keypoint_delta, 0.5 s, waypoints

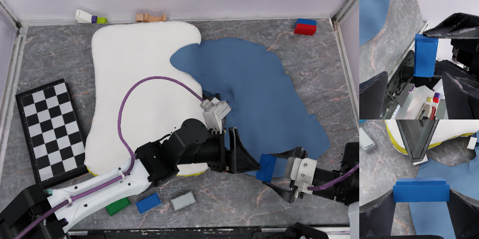R 203 701 125, -86 39 35, 28 -22 93, 63. L 151 699 140, 93 35 14, 38 -89 -26, 67. Camera 884, -1 94 34, 100 1 0

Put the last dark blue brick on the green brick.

R500500500512491538489510462 L505496502499493501508486503
